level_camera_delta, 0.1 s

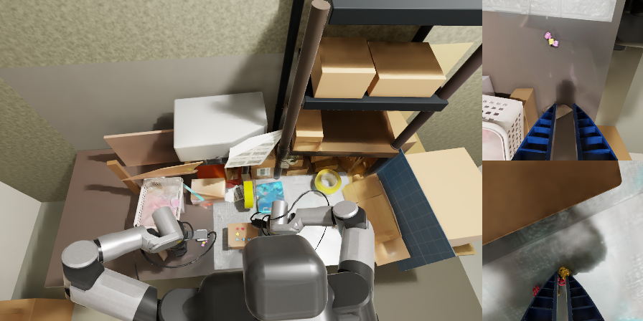R 148 1286 295, 0 100 0, 34 0 94, 8. L -250 1130 227, 0 100 0, 18 0 -98, 19. Camera 1300, -1 87 49, 100 1 0

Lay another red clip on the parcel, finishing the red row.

R497477501500500500493 L500500500500500500499
